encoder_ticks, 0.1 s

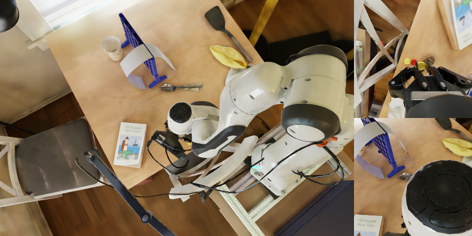R joints -16 12 47 -155 -23 162 127, 316 247 88, -2 4 -100, 96 29 -1, 30. Camera 161 366 1236, 19 -13 -97, -60 -80 -1
1870,2180,2583,283,1790,3888,3488,30

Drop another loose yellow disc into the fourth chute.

1798,1957,2677,261,2241,3803,3077,0
